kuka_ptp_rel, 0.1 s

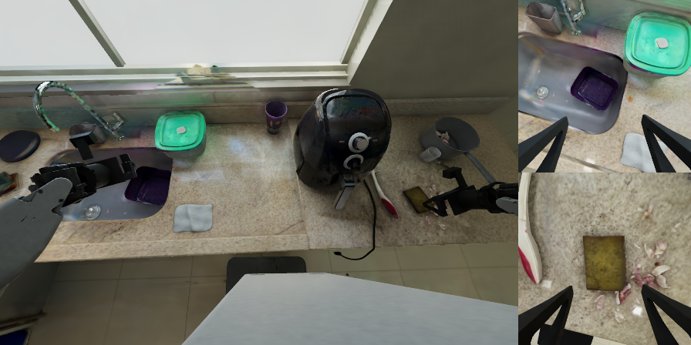R joints -36 -99 81 106 -76 -29 6, 347 -572 72, 25 8 -96, 30 -95 0, 85. L joints -46 63 28 -130 104 36 -54, 412 466 213, 55 17 -82, 30 -95 0, 89. Torso joints -146. Base. Head 0 65. Camera 164 61 736, 41 -2 -91, -1 -100 1

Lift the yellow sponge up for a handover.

R: PTP_REL {A1 0.28, A2 0.02, A3 0.22, A4 0.00, A5 0.23, A6 0.28, A7 0.01}
R: GRIP(86.3)
